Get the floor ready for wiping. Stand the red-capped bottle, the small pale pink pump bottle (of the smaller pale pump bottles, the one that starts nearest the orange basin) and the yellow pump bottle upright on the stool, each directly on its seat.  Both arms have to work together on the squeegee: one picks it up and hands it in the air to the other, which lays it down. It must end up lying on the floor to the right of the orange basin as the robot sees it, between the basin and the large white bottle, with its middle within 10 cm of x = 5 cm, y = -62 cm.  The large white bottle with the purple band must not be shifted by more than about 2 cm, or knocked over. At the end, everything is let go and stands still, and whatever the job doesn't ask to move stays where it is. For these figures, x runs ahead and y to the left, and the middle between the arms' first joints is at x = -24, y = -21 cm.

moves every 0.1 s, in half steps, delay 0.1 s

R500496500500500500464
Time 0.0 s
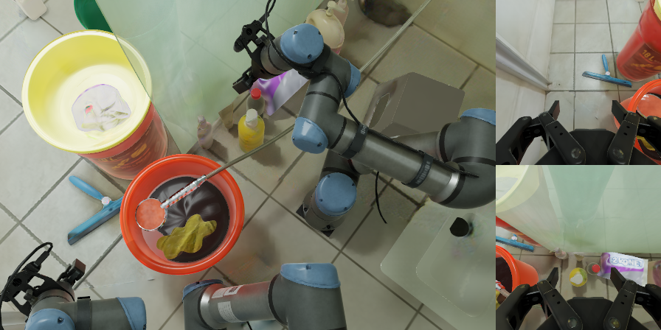C572 R497750395462588528561501579087 L390752261462587531562499578088

R500494500500500500464
R500494500500500500465
R500498500500500500480
R500500500500500500495
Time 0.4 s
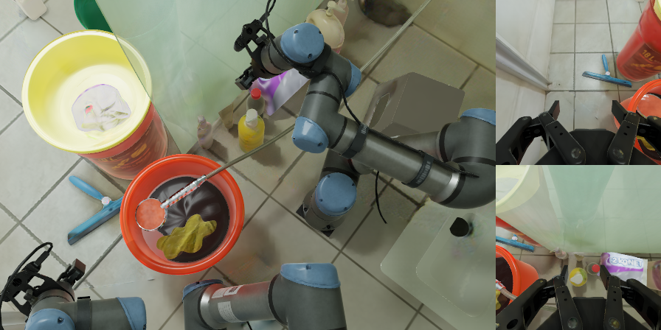C572 R497750395462588528561501579051 L390752261462587531562499578088

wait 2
R492506500
R474526498500492500500
R449556494501484501500
R430586487502476504500
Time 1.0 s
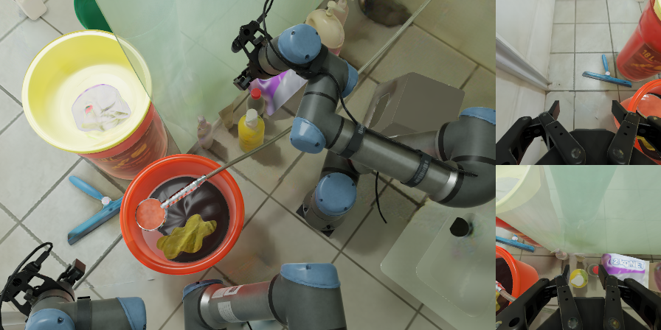C572 R493754395460588527557501582051 L390752261462587531562499578088

R420608481502472504500
R421622474502470504500
R426628468503468506500
R439626463503468506500
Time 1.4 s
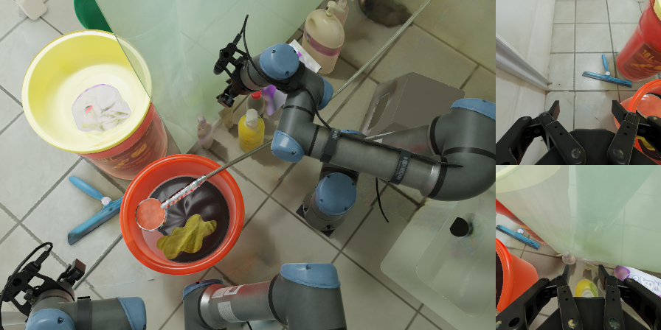C572 R478775391453586520541501591051 L390752261462587531562499578088

R456616462503468506500
R472600463503472506500
R483578468502480504500
R491550478501488501500
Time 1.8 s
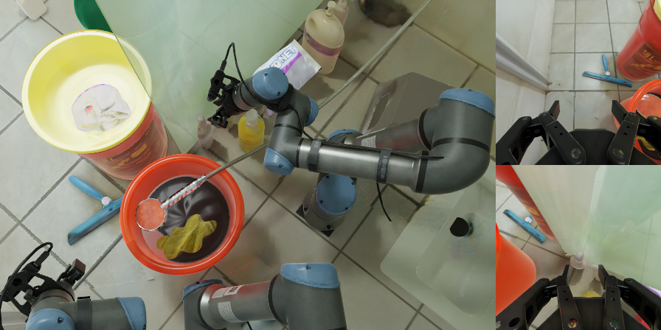C572 R472795384447584513524500597051 L390752261462587531562499578088

R497522489
R500506497
hold
hold
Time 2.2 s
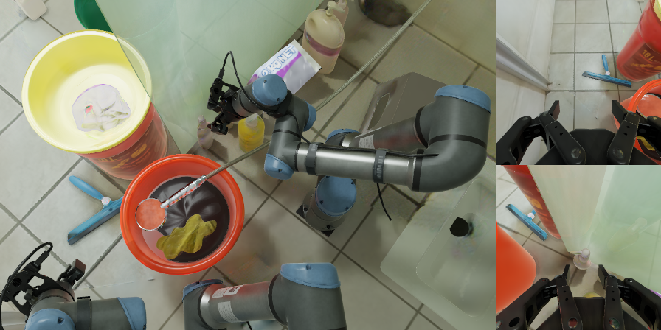C572 R471796383447584512522500597051 L390752261462587531562499578088

hold
R493510502
R473536505500498500500
R454566509500496500500
R445588509500494500500
R454584509
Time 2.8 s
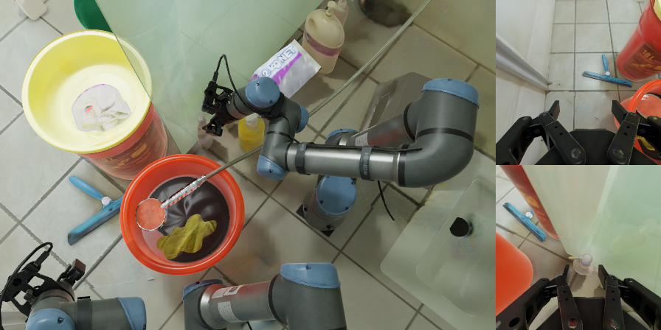C572 R464806385446583511520500598051 L390752261462587531562499578088

R469562507501498501500
R487530502
R497508500
hold
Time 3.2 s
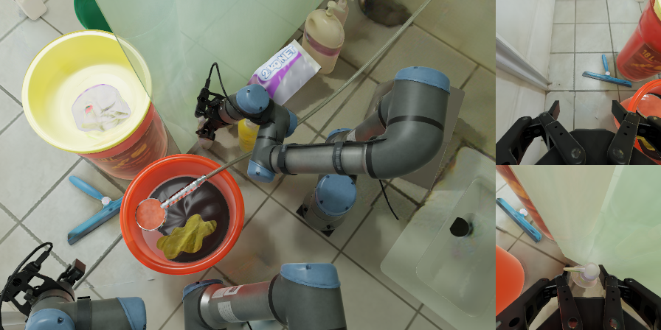C572 R461814385445583511519499598051 L390752261462587531562499578088

hold
hold
R500498500499500501460
R500498500499500501460
R500498500500500500460
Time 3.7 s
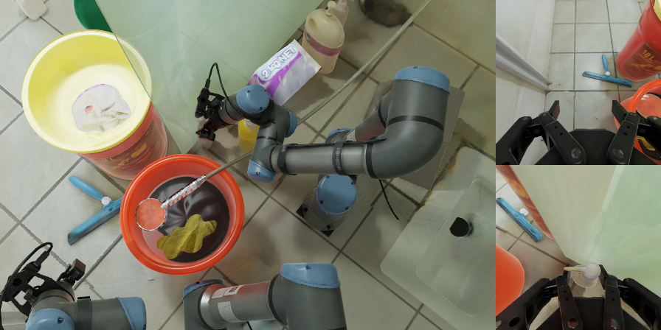C572 R461814385445583511519500598031 L390752261462587531562499578088

R500500500500500500464
R500500500500500500474
R500498500500500500475
R508476494499498499475
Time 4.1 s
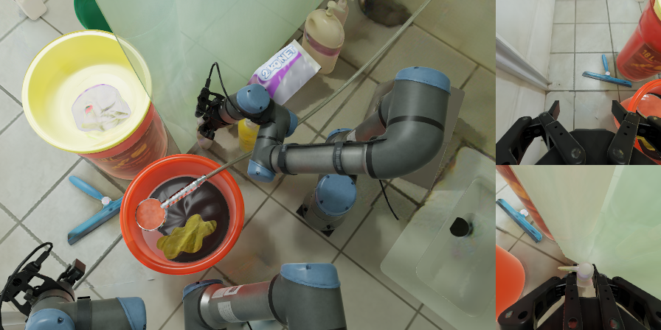C572 R461813385446583511519500598026 L390752261462587531562499578088

R516452488
R525418476499502501490
R530404473
R526416478500520503490
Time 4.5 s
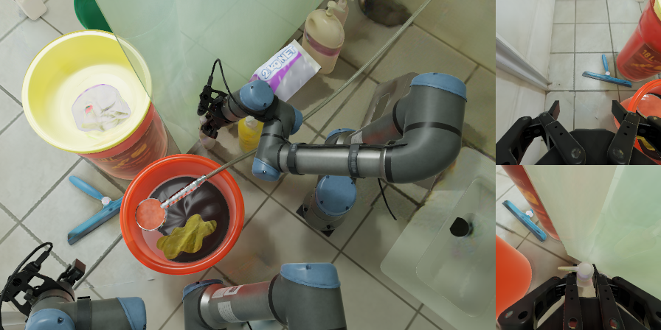C572 R466800381446583511521500598025 L390752261462587531562499578088

R519438485500536500490
R516448485500546500490
R521438484500544500490
R522430482500544503490
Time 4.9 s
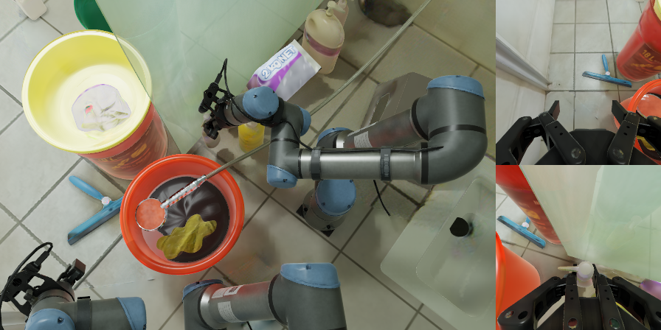C572 R469791379450584524543500590025 L390752261462587531562499578088

R522430482500544503490
R522430482500544503490
R522432482500544500490
R523432481500544500490
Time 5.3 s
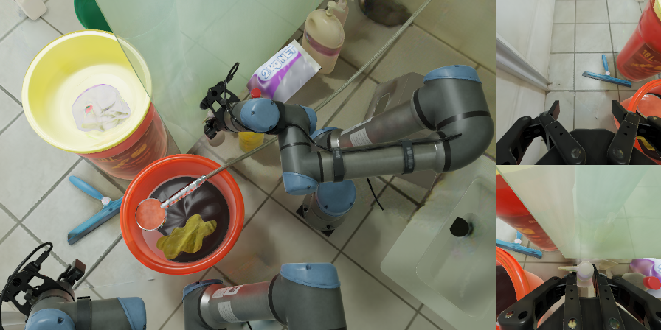C572 R473779376459583537567500574025 L390752261462587531562499578088

R523432481500544500490
R523432481500544503490
R522432482499544501490
R523432481499544501490
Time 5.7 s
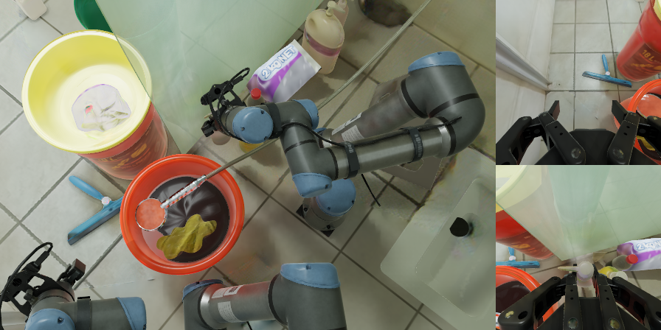C572 R478766372470583547585500553025 L390752261462587531562499578088

R523432481500544500490
R523434481501544501490
R523436481500544500490
R526438483500544500490
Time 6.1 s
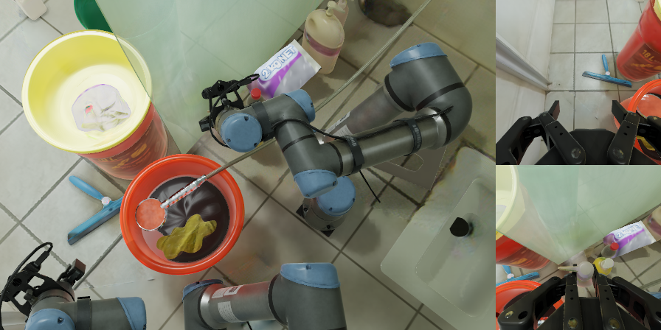C572 R483754369485583554596501527025 L390752261462587531562499578088

R526438483500544500490
R528442488500544500490
R529444489499544501490
R534448493500544500490
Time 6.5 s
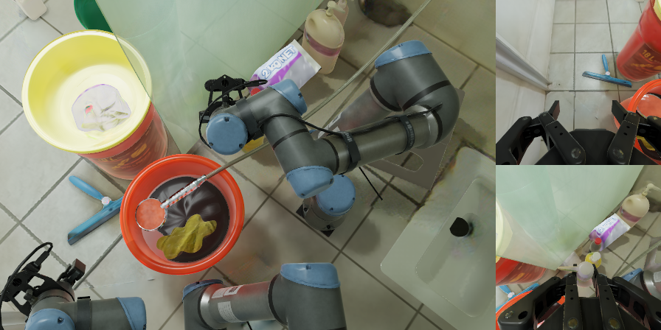C572 R489742366502583556600501495025 L390752261462587531562499578088

R535450494500544500490
R538450497500546500490
R542450498499546501490
R545452501500544500490
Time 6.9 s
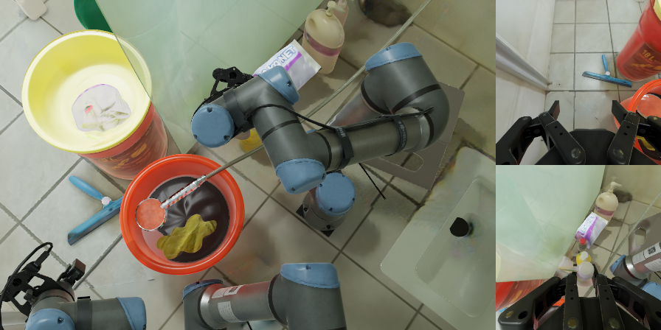C572 R496733366518583553594501467025 L390752261462587531562499578088

R547454502500544500490
R548456506500544500490
R550458508500546500490
R553460511500544500490
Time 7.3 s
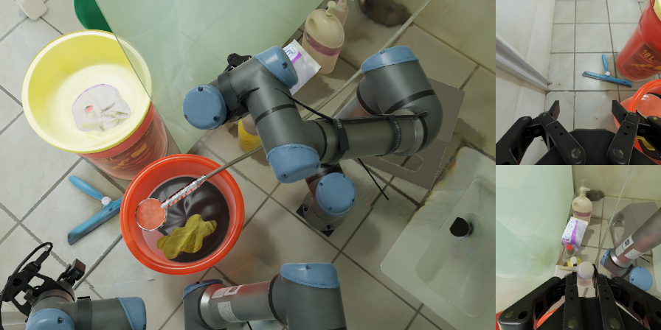C572 R505725367532583546581500442025 L390752261462587531562499578088

R553462511500544500490
R553464513500544500490
R553464513500546500490
R553464513500546500490
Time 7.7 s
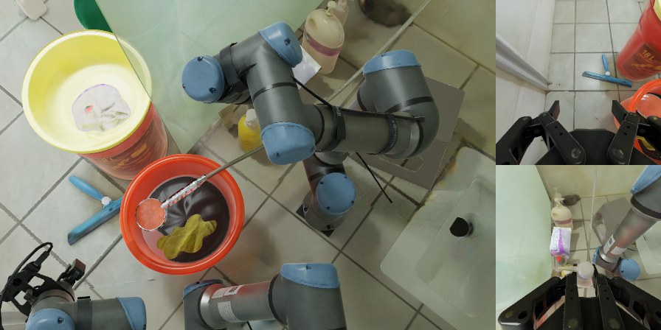C572 R514719369542583536564500424025 L390752261462587531562499578088

R553464513500544500490
R553466513500544500490
R554464512500544500490
R553464511500544500490
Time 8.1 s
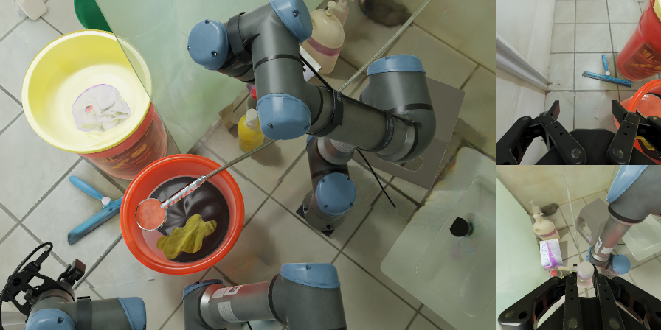C572 R525711372552583521537501407025 L390752261462587531562499578088

R551464512500544500490
R550466514500544500490
R550466514500544500490
R540474510500534500490
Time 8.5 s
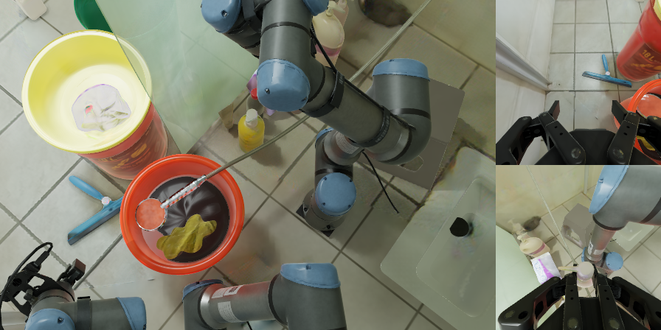C572 R534705374555583508514501401025 L390752261462587531562499578088

R530480506500526500490
R514490502500512500490
R504496501500506500490
hold
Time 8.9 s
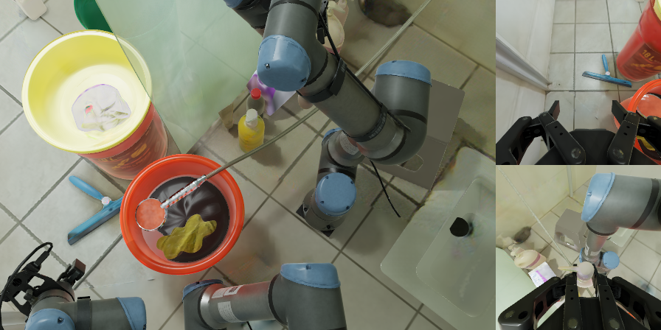C572 R537703375556583502503501400025 L390752261462587531562499578088

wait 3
R503504506
R511512521499506501490
R524522541499510504490
R542534561499516504490
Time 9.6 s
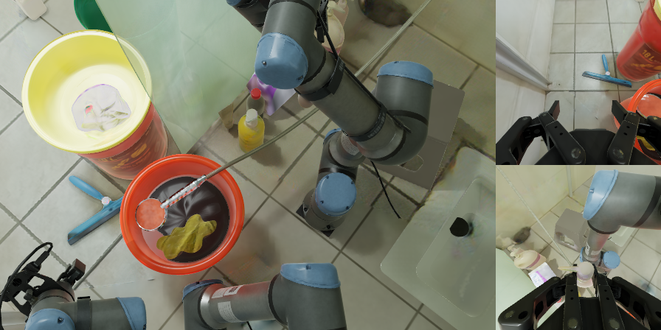C572 R540706380555584499498500400025 L390752261462587531562499578088

R562544574499520504490
R583552582499524504490
R601556582500524506490
R616558574502524504490
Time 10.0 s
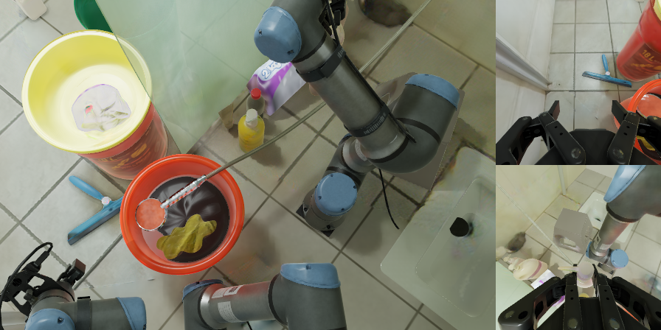C572 R552714393552585492485499401025 L390752261462587531562499578088

R626558561500524503490
R625554544500522503490
R613546531501518501490
R593534517501514501490
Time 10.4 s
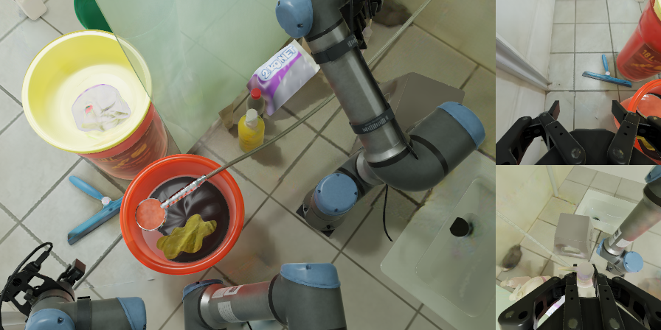C572 R577725403549586484470500405025 L390752261462587531562499578088

R558522507500510500490
R526510502
R506502500
hold
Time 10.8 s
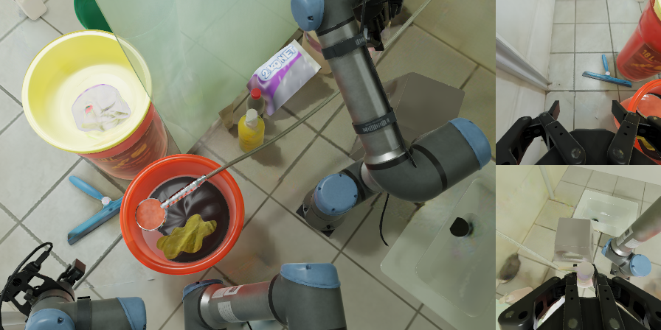C572 R582727403548586482467499406025 L390752261462587531562499578088

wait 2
R510502501
R538514503500506500490
R577530503501512499490
R616546495501520499490
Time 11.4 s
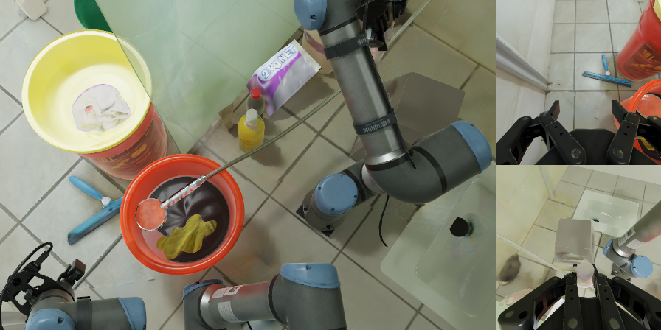C572 R588729404548586481464500407025 L390752261462587531562499578088

R645556481500524497490
R667564461500528497490
R676566439498528496490
R671566418498528496490
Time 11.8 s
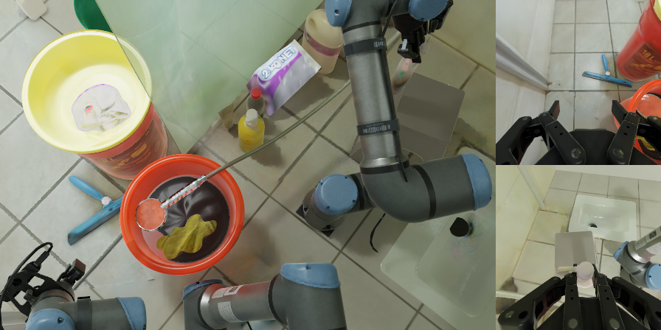C572 R621742396545585472447501415025 L390752261462587531562499578088

R653562405497526497490
R628554403497524497490
R596542414497518497490
R558528442497512497490
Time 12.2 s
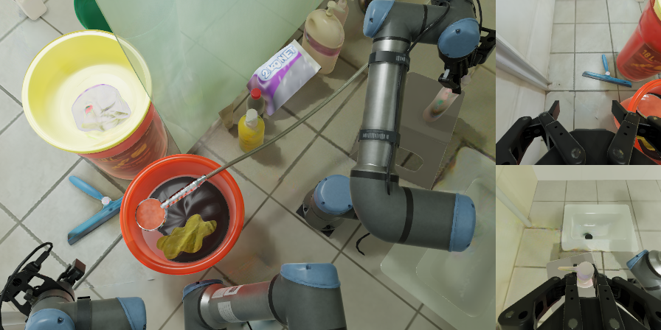C572 R642751381543583465437500423025 L390752261462587531562499578088

R524512474
R504504496
hold
hold
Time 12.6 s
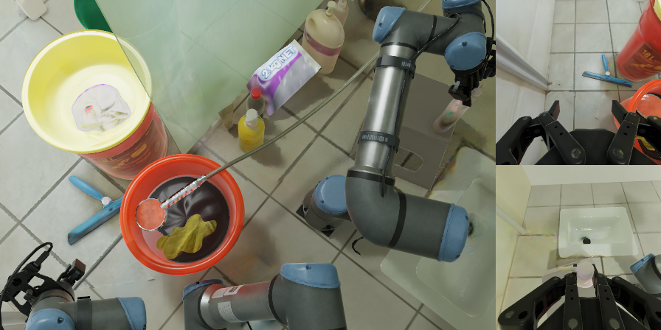C572 R645752377542583464435500424025 L390752261462587531562499578088

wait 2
R500504500
R500504500
R501506501
R500504500
R500506500
R500504500
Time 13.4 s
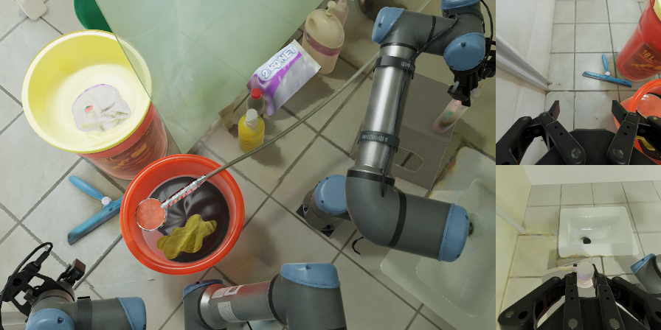C572 R645753377542583463435500424025 L390752261462587531562499578088

R500504500
R500504500
R501506499
R500504500
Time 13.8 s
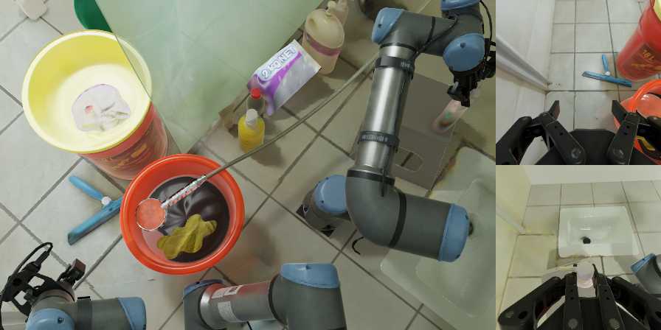C572 R645754377543583464435500424025 L390752261462587531562499578088

R500500500
hold
R500498500
hold
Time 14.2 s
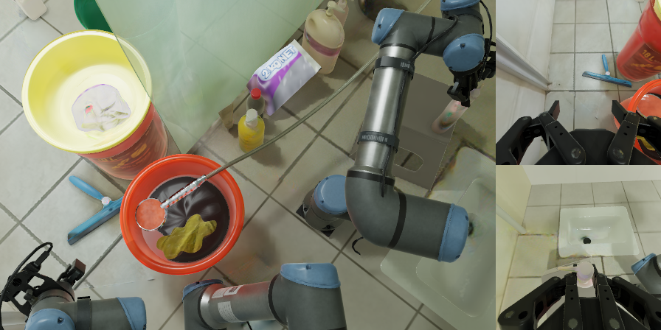C572 R645754377542583464435500424025 L390752261462587531562499578088

hold
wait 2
R500498500500500500538
R500498500500500500538
R500498500500500500538
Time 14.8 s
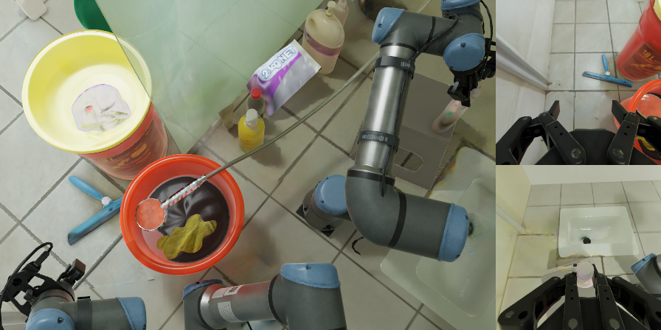C572 R645753377542583464435500424039 L390752261462587531562499578088

R500500500500500500530
R489480509500500500518
R479460516500500500506
R460432529
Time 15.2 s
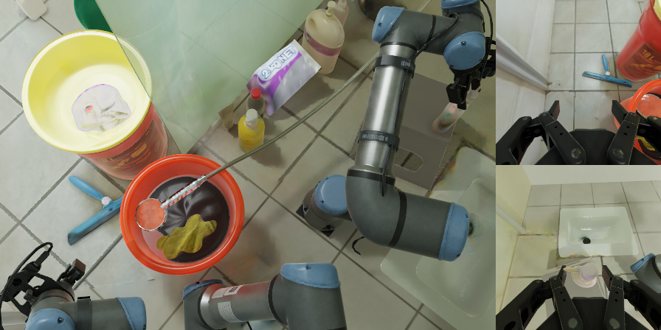C572 R643749379542583464435500424064 L390752261462587531562499578088

R450420533500496500500
R449430526501492499500
R454452515500488500500
R473480503500492500500
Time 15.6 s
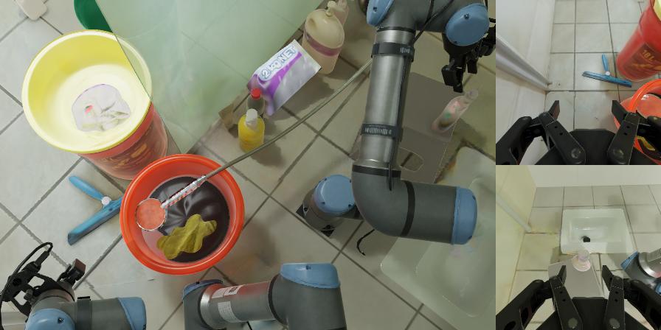C572 R634738383544583466439500421064 L390752261462587531562499578088

R487490502
hold
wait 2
R493504507501498501500
R474514528502490504500
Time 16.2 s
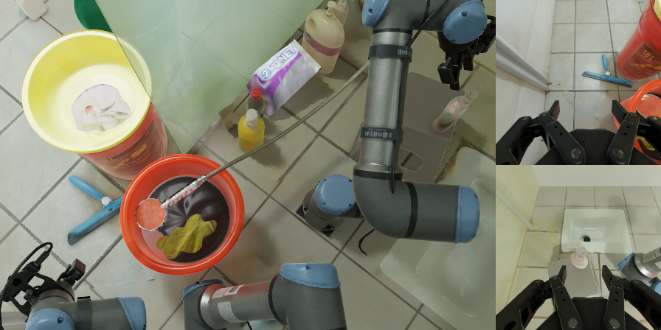C572 R633737384544583467440500420064 L390752261462587531562499578088

R446532556503478508500
R411548582505466513500
R378562597505456518500
R344574604504448522500
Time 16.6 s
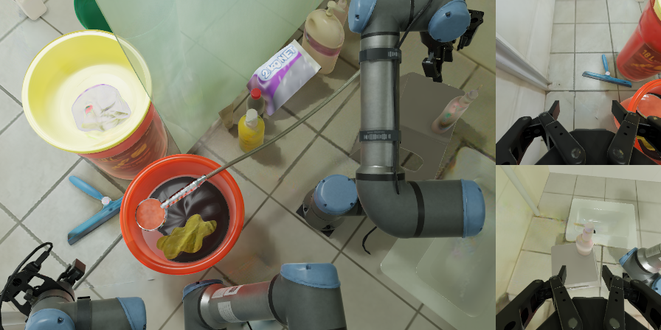C572 R615746399543588479459498409064 L390752261462587531562499578088

R313582600502440524500
R286588585501434525500
R265590561500430527500
R254592531498428528500
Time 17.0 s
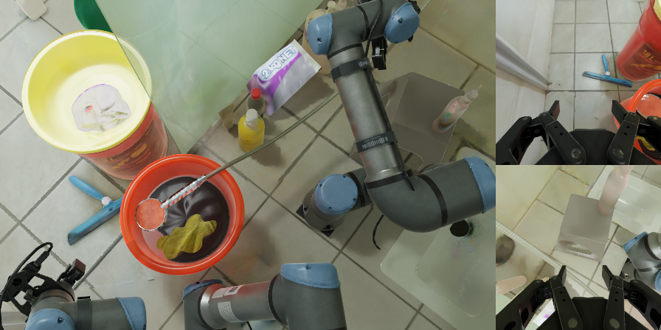C572 R581760414534594494495495400064 L390752261462587531562499578088

R249590500497426530500
R257588469496424528500
R271582442491426527500
R294574419491430524500
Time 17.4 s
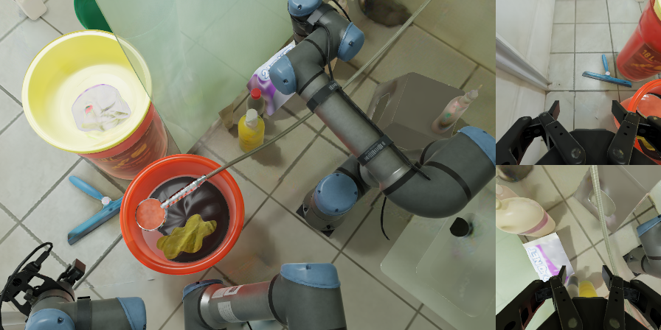C572 R536777410517599504543496410064 L390752261462587531562499578088

R324564408491436522500
R354556404491444519500
R389544411492454514500
R422534428493466510500
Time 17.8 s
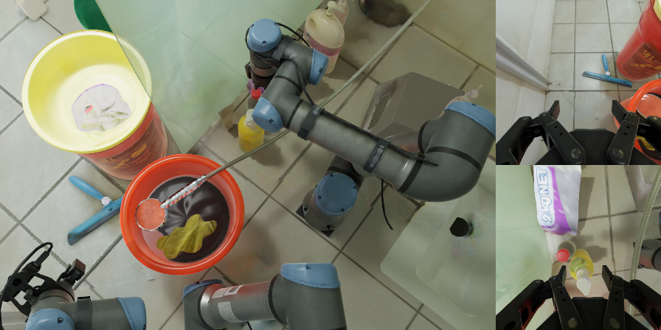C572 R507787393503600501573499432064 L390752261462587531562499578088

R456520454496480507500
R481510480497490503500
R496502496
hold
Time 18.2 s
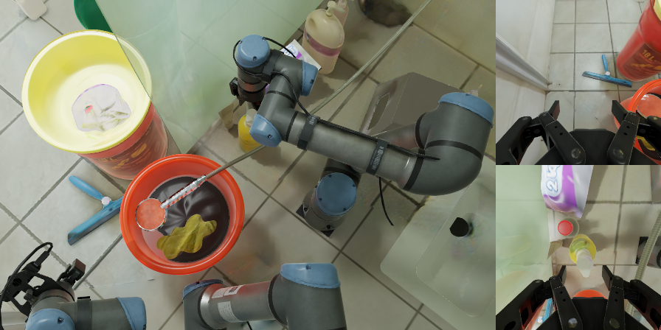C572 R501790388500600500579500439064 L390752261462587531562499578088

hold
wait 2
R500524500
R500576500
R506622500
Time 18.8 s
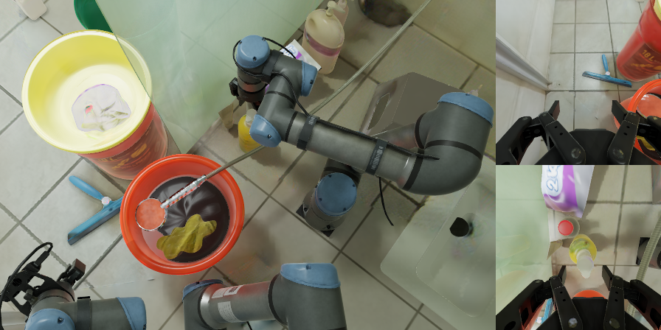C572 R501794388500600500579500439064 L390752261462587531562499578088

R510612498
R508560500
R503516500
hold
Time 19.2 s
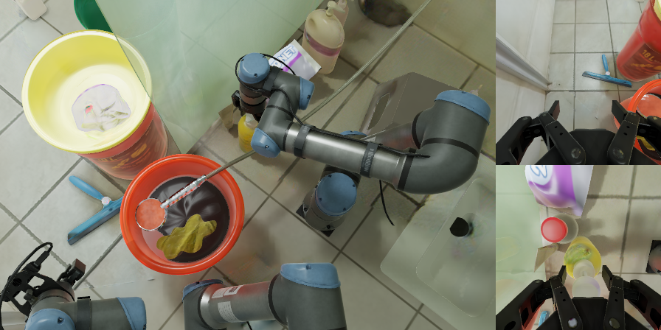C572 R502808388500600500579500439064 L390752261462587531562499578088

hold
hold
R500500500500500500460
R500500500500500500460
R500500500500500500460
